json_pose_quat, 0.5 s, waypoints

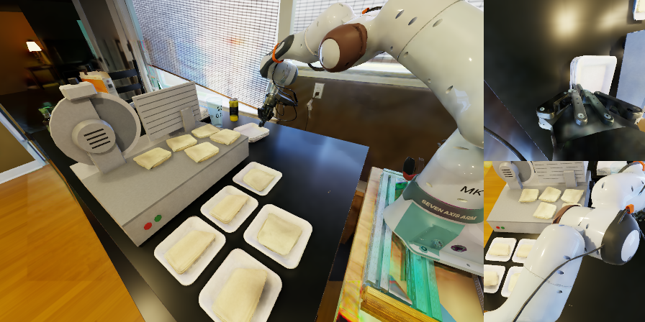R 668 -297 45, 10 46 -88, 21 86 47, 8. Camera 198 494 473, 50 -63 -59, -80 -60 -4
{"arm": {"position": [0.668, -0.297, 0.045], "rotation": [0.024, 0.114, 0.964, 0.240], "gripper": 0.008}}

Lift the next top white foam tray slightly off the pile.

{"arm": {"position": [0.668, -0.297, 0.064], "rotation": [0.027, 0.116, 0.963, 0.241], "gripper": 0.007}}
